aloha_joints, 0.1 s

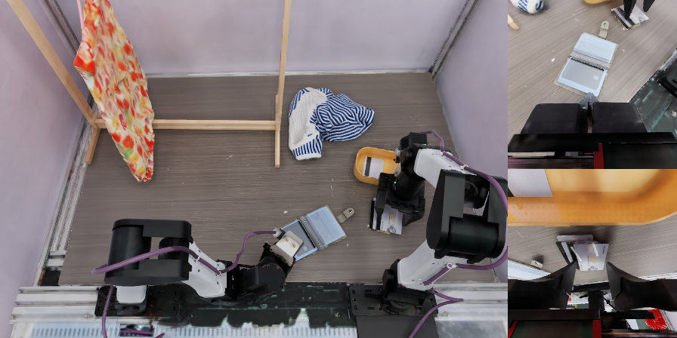R joints -10 92 48 -46 2 5, 211 -343 23, 0 -3 -100, -26 -97 3, 63. L joints -88 106 30 43 -40 -24, 110 -68 19, 66 -63 -42, -67 -74 5, 0. Camera -172 0 960, 50 2 -87, 0 -100 -3
[-1.536, 1.852, 0.531, 0.755, -0.695, -0.426, 0.00, -0.176, 1.606, 0.843, -0.797, 0.041, 0.089, 0.72]

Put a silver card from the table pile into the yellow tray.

[-1.533, 1.860, 0.532, 0.698, -0.678, -0.431, 0.00, -0.176, 1.606, 0.843, -0.798, 0.042, 0.089, 0.57]
